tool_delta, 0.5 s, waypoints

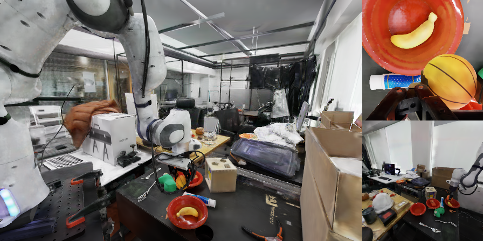R 5 419 598, 3 100 5, -87 0 49, 52. Camera 558, 0 20 98, 100 0 0

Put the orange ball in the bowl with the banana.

R557457533500504492460
